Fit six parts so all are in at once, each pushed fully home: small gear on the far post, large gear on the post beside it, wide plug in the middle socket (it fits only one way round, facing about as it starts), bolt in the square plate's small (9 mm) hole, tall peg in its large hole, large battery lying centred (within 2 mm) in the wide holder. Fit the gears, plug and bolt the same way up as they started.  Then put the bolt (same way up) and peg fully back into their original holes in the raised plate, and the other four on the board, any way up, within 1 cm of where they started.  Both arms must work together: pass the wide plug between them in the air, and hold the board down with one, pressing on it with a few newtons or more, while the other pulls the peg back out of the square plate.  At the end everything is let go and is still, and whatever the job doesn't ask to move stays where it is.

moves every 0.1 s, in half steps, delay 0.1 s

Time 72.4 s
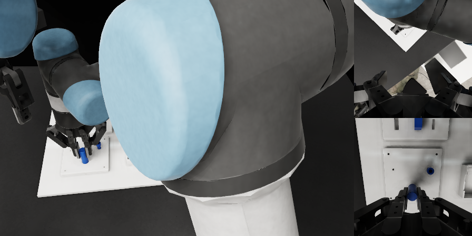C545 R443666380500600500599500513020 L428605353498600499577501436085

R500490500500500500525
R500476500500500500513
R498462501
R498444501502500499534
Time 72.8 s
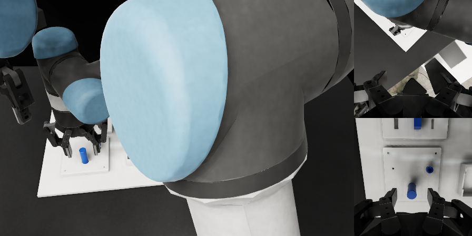C545 R443664380500600499599500513051 L428605353498600499577501436085

R499432503503500501533
R502442504503492501531
R502458504501484502518
R504472505500470500505
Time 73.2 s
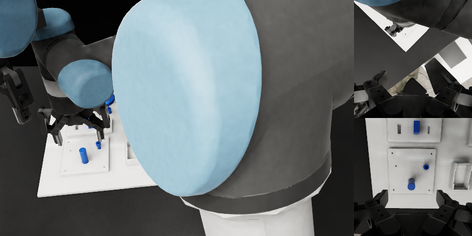C545 R444655380500600500599500516082 L428605353498600499577501436085

R507472506500462500500
R507472506501456502500
R509472505501456502500
R510470507501456502500
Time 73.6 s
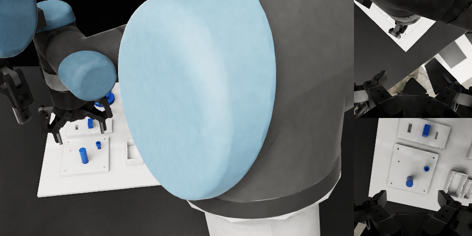C545 R445652380500600499592500539084 L428605353498600499577501436085

R511472506502456499500
R511472506503456501500
R511472506503456501500
R514472507501456502500
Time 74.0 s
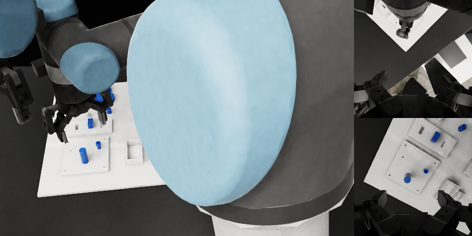C545 R447648381500600500577500564084 L428605353498600499577501436085

R514474507500456500500
R516472506500456500500
R516472506501456502500
R516472506501456502500
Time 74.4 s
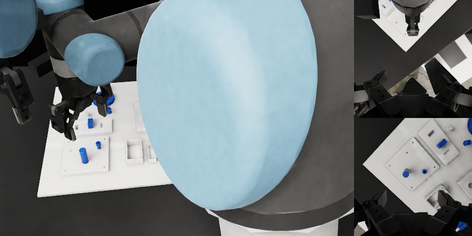C545 R450644381500600499556500583084 L428605353498600499577501436085

R516474506501456502500
R518474505502456499500
R520472506502456499500
R513480505500472500500
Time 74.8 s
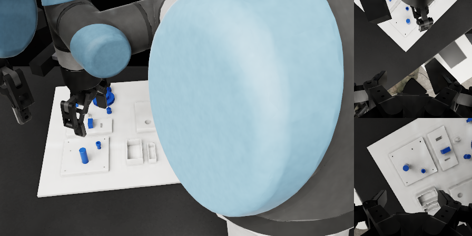C545 R453641382500600500530500595084 L428605353498600499577501436085

R508488503501488502500
R501494502
R501494502
R501494502
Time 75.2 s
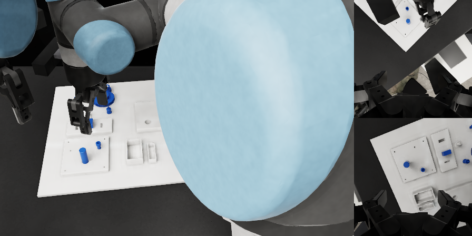C545 R454640382500600500522500598084 L428605353498600499577501436085

R501494502
R501496502
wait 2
R509504505
R534522517500492500500
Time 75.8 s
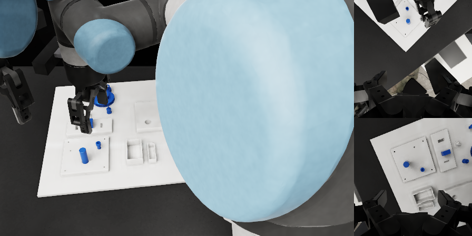C545 R454639382500600500522500598084 L428605353498600499577501436085

R574546532500482500500
R609568540499474498500
R632580539500470500500
R641584530500468500500
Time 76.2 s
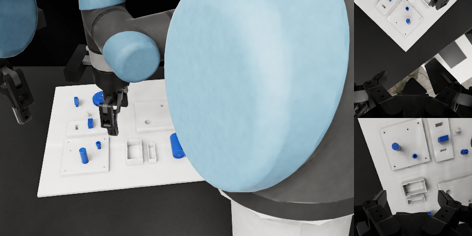C545 R468648388500600500510500599084 L428605353498600499577501436085

R641582519500468500500
R627572508499472498500
R601556500500476500500
R566536496500484500500
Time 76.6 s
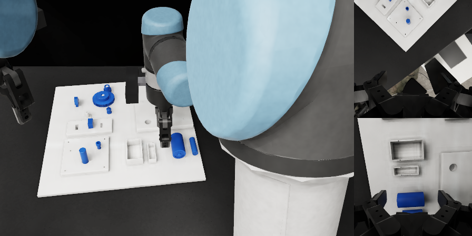C545 R493662392500600500491500600084 L428605353498600499577501436085

R529516496500492500500
R507506497
R501502497
hold
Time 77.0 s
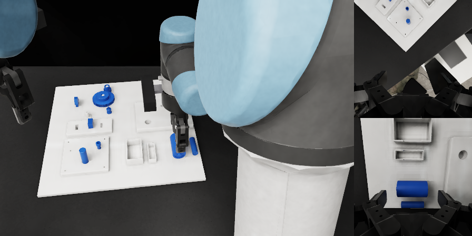C545 R498665392500600500486499599084 L428605353498600499577501436085

R500502496
R500502496
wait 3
R500508500
R501524502
R501530502
R500522500
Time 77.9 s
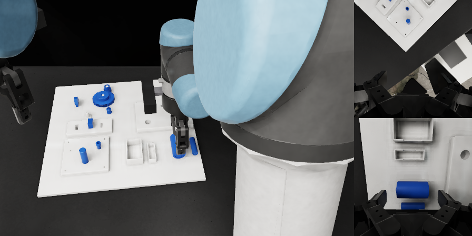C545 R499667392500600501486499599084 L428605353498600499577501436085

R500508500
hold
hold
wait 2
R500502500498502501460
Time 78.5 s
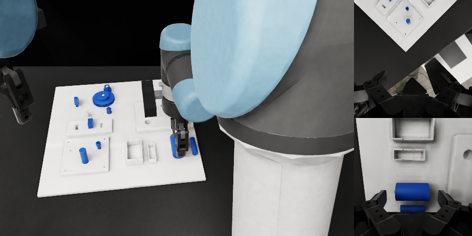C545 R499668392500600501486499599084 L428605353498600499577501436085

R500502500500502500460
R500500500500502500460
R501500502500500500460
R500500500498500501460
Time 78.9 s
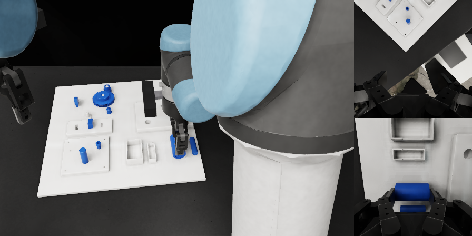C545 R499669392500600500486500599054 L428605353498600499577501436085

R500500500500500500460
R500500500500500500460
hold
hold
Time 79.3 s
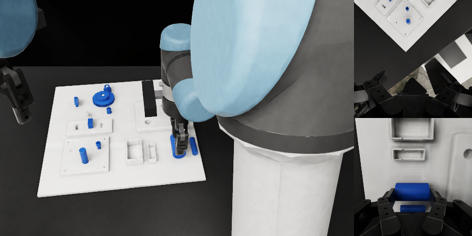C545 R499669392500600500486500599054 L428605353498600499577501436085

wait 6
R500496500
R500490500
R483466497
R466444498
R469454499
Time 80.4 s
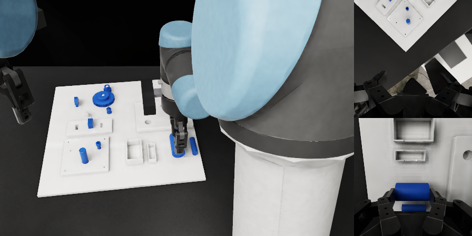C545 R497666391500600499486501599054 L428605353498600499577501436085

R486478502
R498496501
R498496501
R498496501
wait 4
R454498497
